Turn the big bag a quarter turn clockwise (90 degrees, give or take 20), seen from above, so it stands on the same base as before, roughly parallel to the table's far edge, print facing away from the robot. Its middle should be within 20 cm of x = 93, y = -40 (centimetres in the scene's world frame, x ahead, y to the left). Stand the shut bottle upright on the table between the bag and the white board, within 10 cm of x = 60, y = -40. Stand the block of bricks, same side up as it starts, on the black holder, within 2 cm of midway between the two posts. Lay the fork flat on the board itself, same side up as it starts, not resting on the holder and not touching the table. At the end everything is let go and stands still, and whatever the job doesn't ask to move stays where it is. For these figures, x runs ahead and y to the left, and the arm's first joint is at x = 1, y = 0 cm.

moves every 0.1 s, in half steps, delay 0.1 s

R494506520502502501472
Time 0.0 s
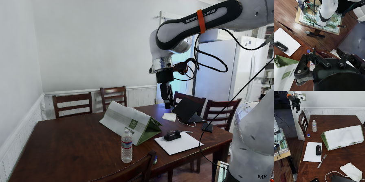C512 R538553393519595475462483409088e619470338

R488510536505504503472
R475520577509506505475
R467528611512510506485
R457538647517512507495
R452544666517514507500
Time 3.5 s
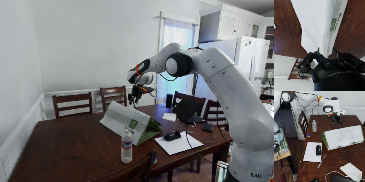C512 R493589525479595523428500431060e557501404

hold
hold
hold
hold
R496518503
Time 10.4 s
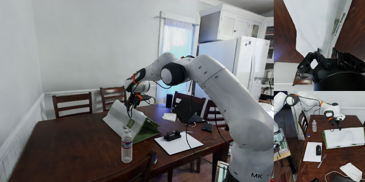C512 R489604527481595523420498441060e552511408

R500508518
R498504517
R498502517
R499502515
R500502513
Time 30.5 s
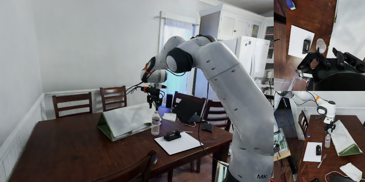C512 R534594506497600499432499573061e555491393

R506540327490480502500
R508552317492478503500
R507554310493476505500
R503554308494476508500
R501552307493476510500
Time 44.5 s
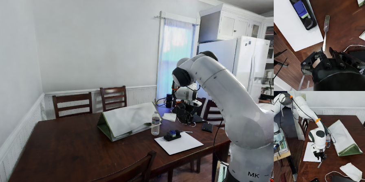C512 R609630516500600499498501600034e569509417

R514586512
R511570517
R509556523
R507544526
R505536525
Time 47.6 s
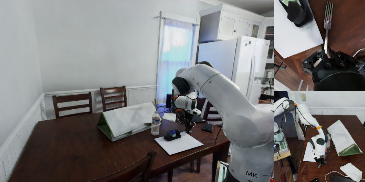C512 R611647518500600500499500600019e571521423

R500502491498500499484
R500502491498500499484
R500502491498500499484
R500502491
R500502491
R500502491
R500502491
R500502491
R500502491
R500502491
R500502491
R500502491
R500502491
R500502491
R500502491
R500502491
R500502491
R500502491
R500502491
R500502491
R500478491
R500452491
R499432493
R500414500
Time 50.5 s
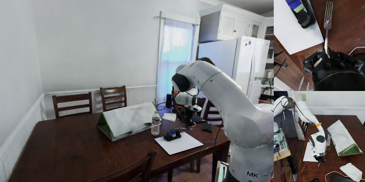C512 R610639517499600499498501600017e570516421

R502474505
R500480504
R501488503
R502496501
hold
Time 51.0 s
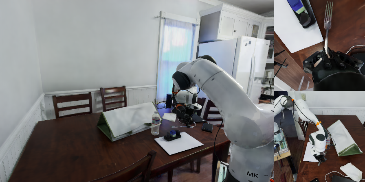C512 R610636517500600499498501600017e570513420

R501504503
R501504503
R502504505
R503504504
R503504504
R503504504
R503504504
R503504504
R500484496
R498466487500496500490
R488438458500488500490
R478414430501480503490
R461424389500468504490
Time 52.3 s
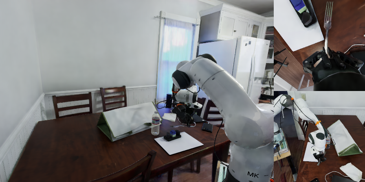C512 R611632515502600499497501600017e569510417

R450444359501460507490
R444476335501456507490
R445498325501452507490
R452524342499458506490
R460540364501462507490
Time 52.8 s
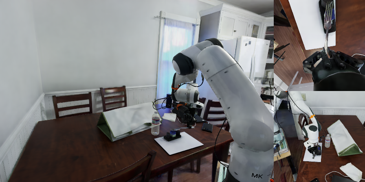C512 R604627493503600499475502597017e566495405

R472554406501472507490
R481562441503480508490
R490554472505488507490
R497546492505492507490
R504536505504496505490
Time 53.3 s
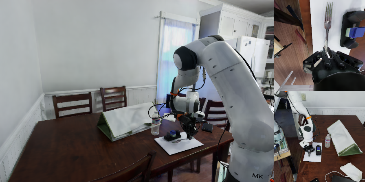C512 R598639476502600498461503592017e565491401

R507530508504496505490
R507524513504498505490
R506520514504498505490
R505514516504498505490
R504512518504498505490
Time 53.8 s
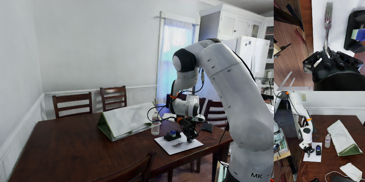C512 R598644474502600498460503591017e565493403

R504508518504498505490
R505506521504498505490
R505504521504498505490
R505504521504500505490
R505504521504500505490
R506504519504500505490
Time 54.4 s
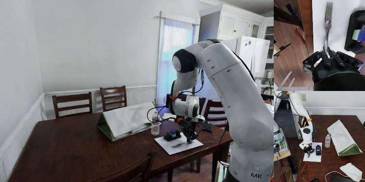C512 R598645474502600498459503591017e565494404

R507504517
R505502512
R502502505
hold
R496500498
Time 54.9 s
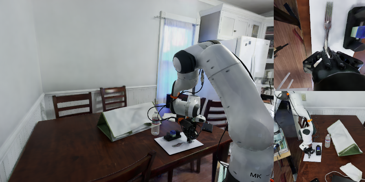C512 R599645476500600500459500591017e566495405

R496500498
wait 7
R497500496500500500518
R497500496500500500518
R499484497500500500518
R499468497500500500509
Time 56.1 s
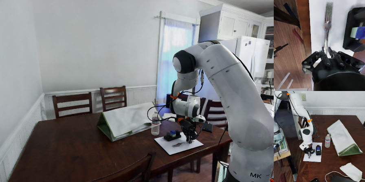C512 R598645476500600500459500591029e566494405

R503432499
R502400496
R498366490
R494344481497504505500
R492348473496504507500
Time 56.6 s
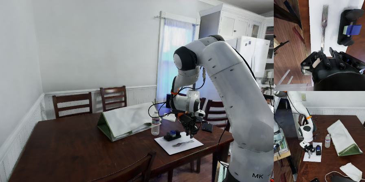C512 R600633480503600501457500590034e566489399

R492360469496504507500
R491394466496504507500
R492422469495504506500
R492454471495504504500
R497474476496504503500
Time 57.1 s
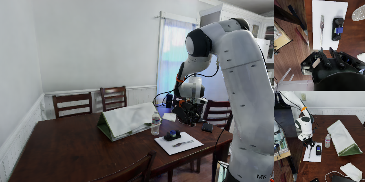C512 R599612479501600501457499590034e573478386

R499486479
R501490480
R502490483
R503488486
R499488488
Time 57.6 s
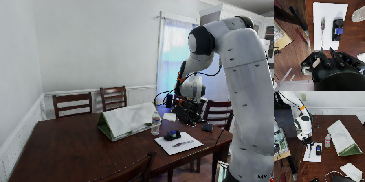C512 R599611478501600501458500591034e575476384

R497490492
R498492495
R499496497
hold
hold
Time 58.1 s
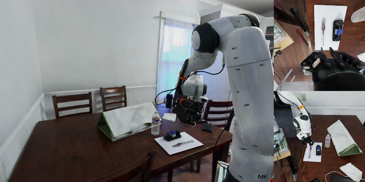C512 R599610476499600500459500591034e578475382

R501504503
R501502503
R501502503
R503502504
R503502504
R503502504
R503502504
R503502504
R503502504
R503502504
R503502504
R502500505
R500500504
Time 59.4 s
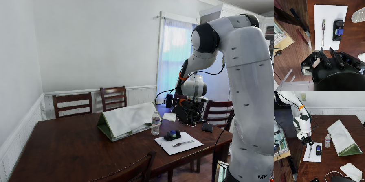C512 R599610476500600500459500591034e577475382

hold
hold
hold
hold
hold
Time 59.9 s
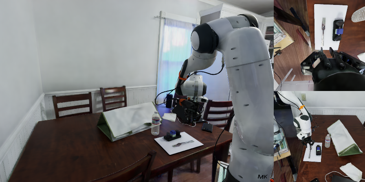C512 R599610476500600500459500591034e577475383

done
